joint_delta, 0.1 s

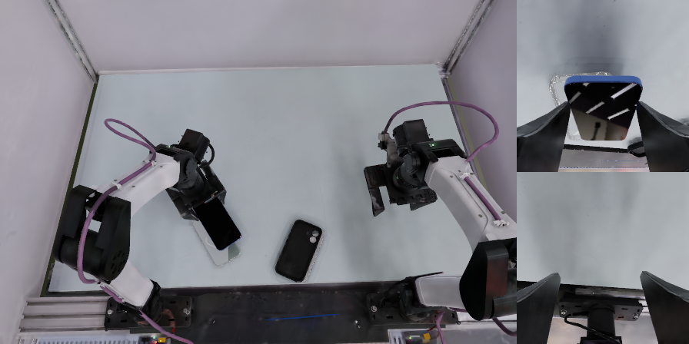R joints 6 77 57 -60 -1 -2, 218 -279 112, 18 3 -98, 15 -99 0, 88. L joints -21 93 56 -45 1 -52, 252 177 50, 14 -9 -99, 52 -84 15, 71. Camera -158 31 972, 48 1 -87, -1 -100 -2

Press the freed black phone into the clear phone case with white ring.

L491495487508497507486
